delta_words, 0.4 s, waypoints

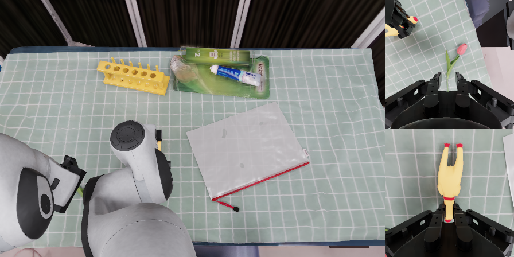R -127 816 177, 0 100 0, 100 0 2, 13. L -314 689 105, 0 100 0, -36 0 -93, 31. Camera 845, 0 93 36, 100 0 0

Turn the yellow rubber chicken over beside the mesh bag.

R left 1 down 5 away 1 tipleft 1 open 30 L right 0 tipaway 0 open 1
